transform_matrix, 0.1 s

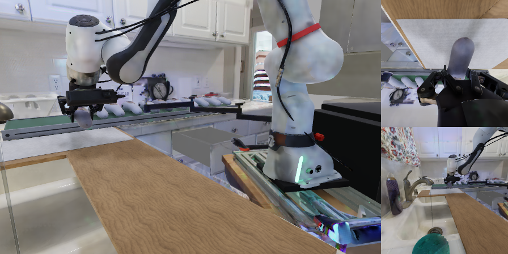R 646 -235 91, 25 -52 -82, 90 44 0, 58. Camera 400 591 237, -16 -96 -22, -99 17 0
matrix: -0.360 0.899 0.251 0.646 0.735 0.439 -0.517 -0.235 -0.575 -0.002 -0.818 0.091; gripper: 0.058

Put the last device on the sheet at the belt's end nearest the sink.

matrix: -0.357 0.899 0.253 0.649 0.736 0.438 -0.517 -0.245 -0.575 0.002 -0.818 0.101; gripper: 0.017
